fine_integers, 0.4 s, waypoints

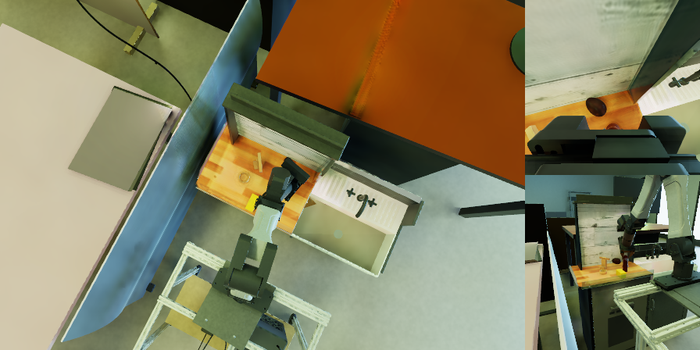R 388 19 57, 66 -19 -73, -26 -97 1, 27. Camera 196 27 1287, 14 7 -99, 44 -90 0
38770,1854,5738,28013,-3608,11090,2681

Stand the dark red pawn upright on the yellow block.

37432,2312,15738,28547,-1741,11416,0
